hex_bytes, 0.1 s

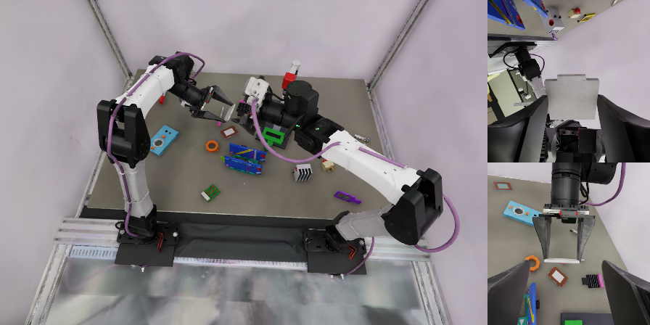R -1 553 491, -87 15 47, 38 -41 83, 80. L -51 649 551, 77 63 -9, 40 -37 84, 56. Camera 869, 1 87 49, 100 -2 0

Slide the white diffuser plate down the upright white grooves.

800800800800800800178806801804800800800846
